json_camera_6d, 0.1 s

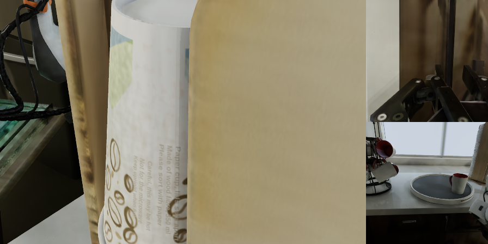R -89 118 892, 26 97 -3, -63 19 75, 30. Camera 483, 0 -85 -53
{"arm": {"position": [-0.089, 0.118, 0.892], "rotation": [-0.729, 0.172, -0.662, -0.634, 0.193, 0.749], "gripper": 0.030}}

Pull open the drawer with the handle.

{"arm": {"position": [-0.081, 0.147, 0.900], "rotation": [-0.735, 0.161, -0.658, -0.636, 0.172, 0.753], "gripper": 0.000}}
